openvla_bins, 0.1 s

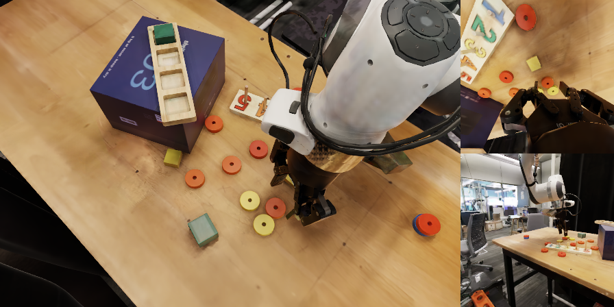R 92 75 544, -17 52 84, 36 83 -44, 55. Camera 556, 0 -46 -89

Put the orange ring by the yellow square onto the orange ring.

128 128 128 128 127 128 167
